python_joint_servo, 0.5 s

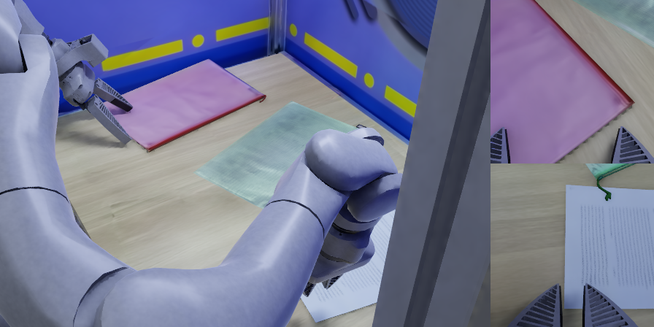R joints -57 -76 -8 -129 8 -37 64, 373 -234 68, 10 34 -93, 99 -7 8, 25. L joints 112 20 -41 -136 -14 41 -39, 264 396 20, 57 -21 -79, -33 -94 1, 118. Camera -5 -750 788, 35 71 -61, 90 -44 0
right.servo_j([-0.994, -1.331, -0.147, -2.255, 0.139, -0.653, 1.116])
right.gripper.move(0.025)
left.servo_j([1.952, 0.355, -0.708, -2.375, -0.249, 0.709, -0.689])
left.gripper.move(0.118)

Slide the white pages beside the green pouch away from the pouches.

right.servo_j([-0.879, -1.237, -0.331, -2.270, 0.036, -0.722, 1.106])
right.gripper.move(0.024)
left.servo_j([1.921, 0.324, -0.690, -2.478, -0.265, 0.785, -0.642])
left.gripper.move(0.100)
